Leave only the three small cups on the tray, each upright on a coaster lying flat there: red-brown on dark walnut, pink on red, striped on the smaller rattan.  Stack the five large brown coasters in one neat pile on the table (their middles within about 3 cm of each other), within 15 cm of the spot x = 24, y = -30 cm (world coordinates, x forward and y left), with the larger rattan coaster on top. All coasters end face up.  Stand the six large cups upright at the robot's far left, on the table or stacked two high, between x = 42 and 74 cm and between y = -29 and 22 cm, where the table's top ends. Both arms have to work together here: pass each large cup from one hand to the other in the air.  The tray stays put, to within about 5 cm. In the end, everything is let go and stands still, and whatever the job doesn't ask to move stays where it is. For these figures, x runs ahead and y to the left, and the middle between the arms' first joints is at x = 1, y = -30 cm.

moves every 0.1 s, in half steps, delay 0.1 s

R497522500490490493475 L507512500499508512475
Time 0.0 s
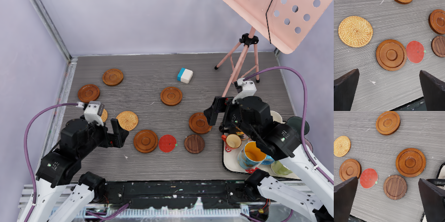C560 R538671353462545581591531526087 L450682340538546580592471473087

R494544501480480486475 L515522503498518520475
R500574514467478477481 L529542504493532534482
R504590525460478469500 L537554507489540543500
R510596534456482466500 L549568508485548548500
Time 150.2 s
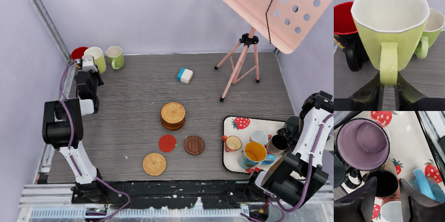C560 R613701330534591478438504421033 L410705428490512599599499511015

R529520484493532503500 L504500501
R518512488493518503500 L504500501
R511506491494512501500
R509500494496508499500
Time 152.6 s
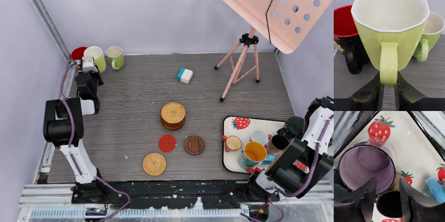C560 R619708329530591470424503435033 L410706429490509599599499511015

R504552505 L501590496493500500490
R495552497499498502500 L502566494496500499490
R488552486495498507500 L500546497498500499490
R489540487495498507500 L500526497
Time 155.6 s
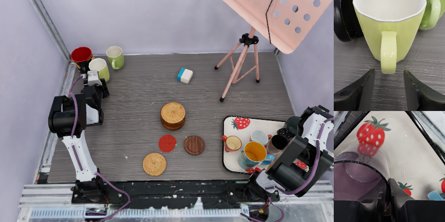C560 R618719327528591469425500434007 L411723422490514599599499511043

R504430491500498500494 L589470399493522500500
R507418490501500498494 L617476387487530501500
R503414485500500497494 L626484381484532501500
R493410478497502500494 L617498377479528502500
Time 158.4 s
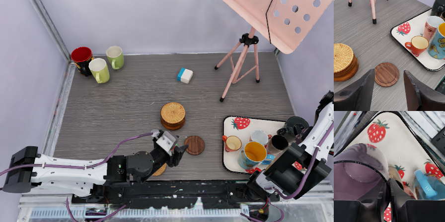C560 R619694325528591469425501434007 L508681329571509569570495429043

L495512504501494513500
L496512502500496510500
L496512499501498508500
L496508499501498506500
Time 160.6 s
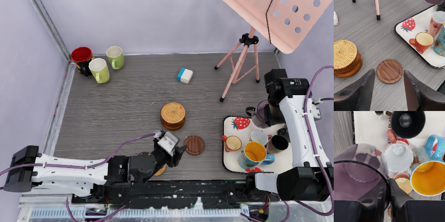C560 R586687347544590509499510401007 L507682329569512571572499431043

R375494531503426500494
R369502525501424498494
R363510523498422499494
R355520507495420497494
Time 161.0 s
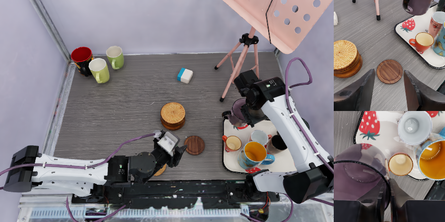C560 R567686350538589525538510408007 L507682329569512571572499431043

R352524497492420497494
R361526482492428497494
R374528474491436499494
R401524474491452499494
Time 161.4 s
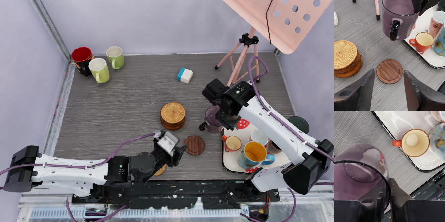C560 R547690348529589535572504431007 L507682329569512571572499431043

R424520475491466499494
R452514485493480500494
R470506491496490502494
R480502493497494505494
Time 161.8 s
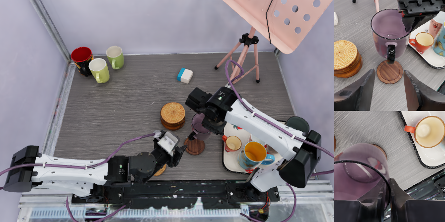C560 R538693345525590536583499444007 L507682329569512571572499431043

R482500494497496505494
R482502494497496505494
R482502494497496505494
R485502494497496505494
R487504493
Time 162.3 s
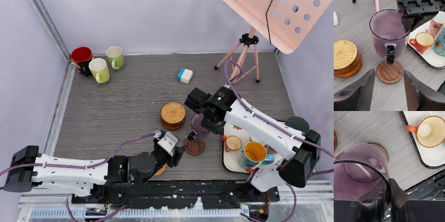C560 R537693345524590537584500445007 L507682329569512571572499431043

R491502496
R495502497
hold
hold
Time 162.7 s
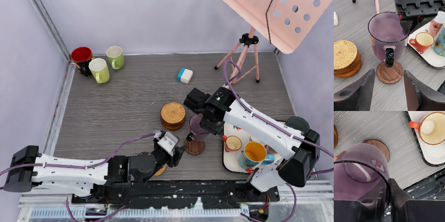C560 R536693344523591536584500446007 L507682329569512571572499431043

hold
hold
L514496505501504491500
L529490508501506481500
L539508518502506480500
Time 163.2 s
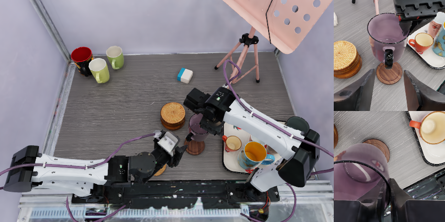C560 R535694344522591536584500446007 L508682329570511571572498430043

L540530526503504482500
L534564532502504494500
L527588534500502503500
L520584531501502508500
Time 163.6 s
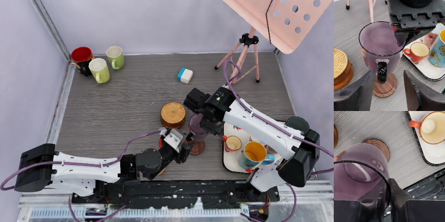C560 R535694344522591536584500446007 L515686334571506570571494430043

L515572528499502512500
L507552525500500510500
L503540524499498509500
L498526516498498506500
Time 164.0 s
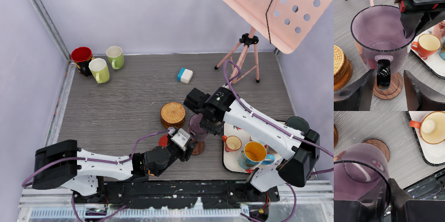C560 R535694344522591536584500446007 L518696338570511571571498430043

L499514509
L498502503
hold
L498502503
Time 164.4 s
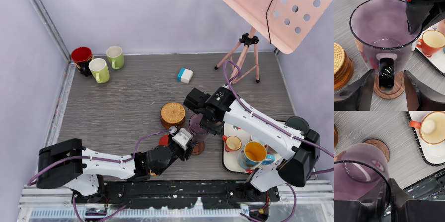C560 R535694344522591536584500446007 L518699340569513571571499430043

L498500503
L498500503
hold
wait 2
L498500499500500500460
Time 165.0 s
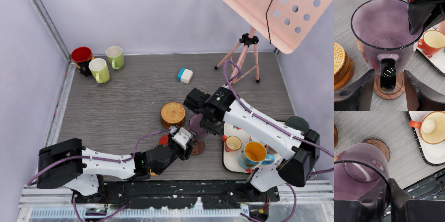C560 R535694344522591536584500446007 L518699340569513571572499430043

L498500499500500500460
L498500499500500500472
L500500500500500497488
L500500500500500497488
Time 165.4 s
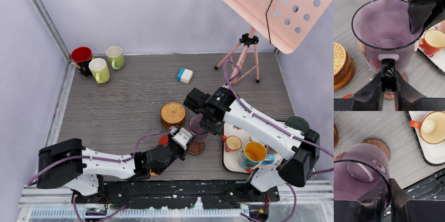C560 R535693344522591536584501446007 L518699340569514571572500430013

L500498500500500497488
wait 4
R500500500501500498527
R500500500501500498527
R500500500501500498525
hold
R503502500 L500494500
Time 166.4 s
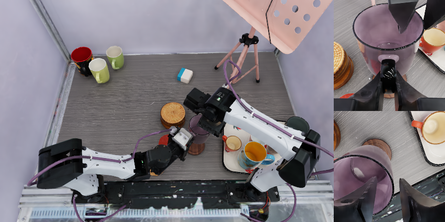C560 R535693344521591537584502446033 L518700340570514570571500430013

R503502500 L500494500
R503502500 L500494500
R503502500 L500494500
R503502500 L500494500
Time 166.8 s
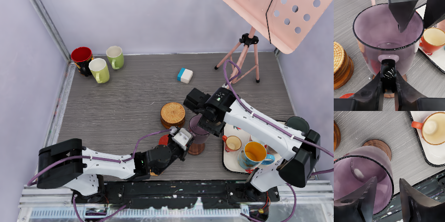C560 R535693344522590537584502446033 L518700340570514570571500430013

R502486497 L500494503
R502468497 L500494503
R504448498 L499496502
R507440497
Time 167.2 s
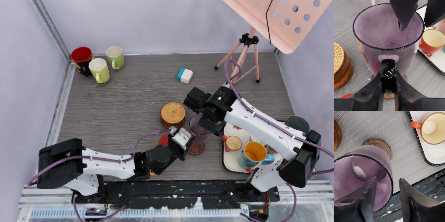C560 R535690345521590538584503446033 L518699340570513570571499430013

R527448493501506506500 L500502500
R545456488507508515500 L500504500499502504490
R572464478510510524500 L502502521498502506490
R591464469513512534500 L504500542499500509490
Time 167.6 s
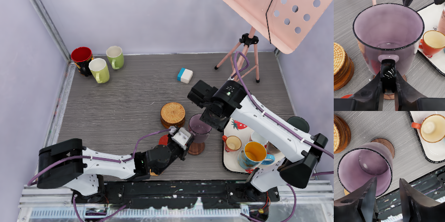C560 R537681345517589541583509445033 L518699340569513571572499430013

R597494461502510528500 L505490582497496508490
R587524461489506522500 L510476610497494508490
R574566469471504509500 L508456636500492503490
R563592477462502502500 L502446649503492500490
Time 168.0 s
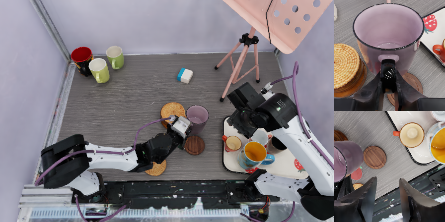C560 R556678339512589545574522437033 L516700354563516576577499436013

R552598483460502498500 L488452651504492498490
R546592487463504500500 L477460653503492500490
R534572490470504501500 L465470649503492502490
R526558491476506503500 L459474647503492502490
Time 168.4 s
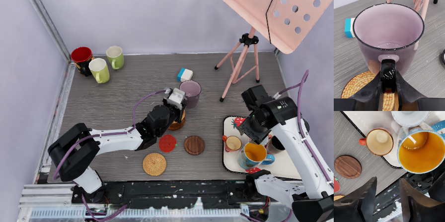C560 R568691335519595526569506428033 L510695380553515583584498446013

R508538496484504506500 L454474647503492502490
R497526498490504507500 L451474647504492501490
R490518500494502508500 L447474646506494499490
R488516499494500508500 L441476645508494499490
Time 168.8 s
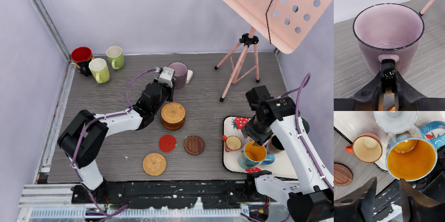C560 R571695335522596519566500425033 L499696404543515589590498457013

R490516497494500508500 L431484638508494499490
R490516497494500508500 L425488633510494500490
R491514499495500507500 L417498623513494499490
R494508501 L412502619513494499490
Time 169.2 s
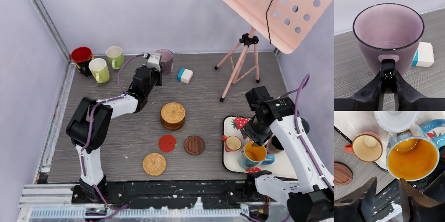C560 R571696334520596518566500425033 L484700426533516593594498467013

R496504502 L416502604513496499490
L423500595513496499490
L445488574513498499490
L464478560513500499490
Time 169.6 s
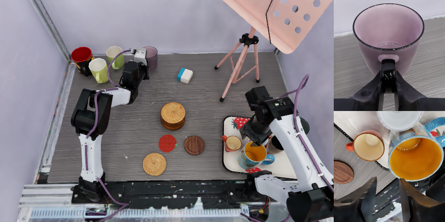C560 R570697335518597517566501425033 L466710441523519595597498477013

L491462540516506499490
L509450526516508499490
L517444517516510499490
L518442516516510499490
